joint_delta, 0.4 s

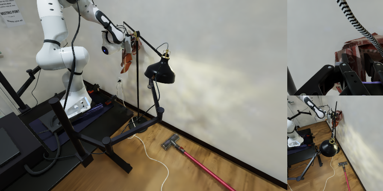R joints 56 27 -44 -131 -163 126 95, 696 100 228, 100 0 -6, -6 -4 -100, 32. Camera -330 -782 710, 61 45 -65, 60 -80 0

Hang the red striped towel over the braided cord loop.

R498509502511485528499469
